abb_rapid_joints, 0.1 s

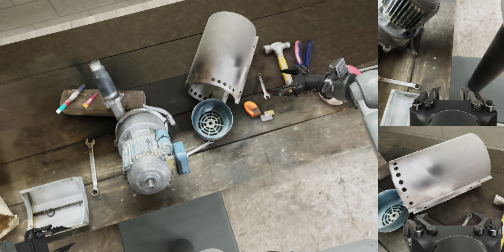R joints 63 -7 -103 84 60 -28 -50, 493 -477 142, 53 47 -71, 55 -83 -13, 89. L joints 61 60 3 -139 -64 -17 33, 209 232 195, 4 -49 -87, -100 -9 0, 40. Camera 186 -95 1073, 25 -7 -97, -29 -96 0
T_ROB_R: MoveAbsJ [62.5,-6.8,-103.2,84.3,59.8,-27.7,-50.0], vmax, fine, tool0;
T_ROB_R: g_MoveTo 89.4;
T_ROB_L: MoveAbsJ [61.0,59.6,2.5,-138.5,-64.3,-16.8,32.5], vmax, fine, tool0;
T_ROB_L: g_MoveTo 40.1;

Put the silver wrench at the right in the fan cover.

T_ROB_R: MoveAbsJ [60.4,4.3,-109.6,80.5,64.4,-29.7,-42.6], vmax, fine, tool0;
T_ROB_L: g_MoveTo 40.3;
